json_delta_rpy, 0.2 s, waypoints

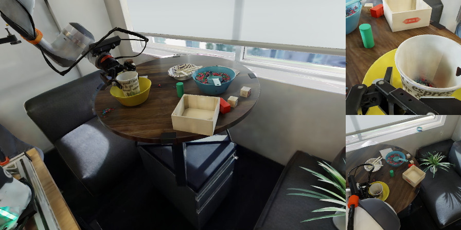R 529 26 85, 8 -90 -43, -100 -9 0, 88. Camera 214 -579 393, 52 60 -61, 69 -71 -12

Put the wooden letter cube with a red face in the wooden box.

{"arm": {"position": {"x": -9.1, "y": 23.0, "z": 14.6}, "rotation": {"roll": 0.2, "pitch": 0.0, "yaw": 0.0}}}
